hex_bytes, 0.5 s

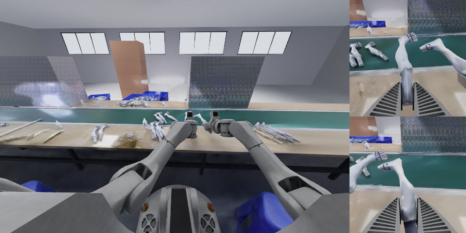R 250 460 735, -3 50 87, 100 0 3, 34. L 109 461 723, 10 50 86, 99 0 -12, 22. Base. Camera 583, 0 46 89, 100 0 0

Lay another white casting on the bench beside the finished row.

800800800800800800FFF800800800800800800FFF7EA6BE79C
